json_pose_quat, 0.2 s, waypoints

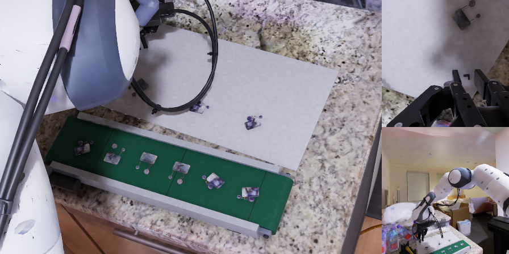R 685 95 38, 2 1 -100, -10 100 1, 25. Camera 9 -204 863, 51 19 -84, 10 -98 -16
{"arm": {"position": [0.685, 0.095, 0.038], "rotation": [0.010, -0.049, 0.999, 0.003], "gripper": 0.025}}

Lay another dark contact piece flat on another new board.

{"arm": {"position": [0.699, 0.102, 0.025], "rotation": [0.000, -0.085, 0.996, 0.001]}}
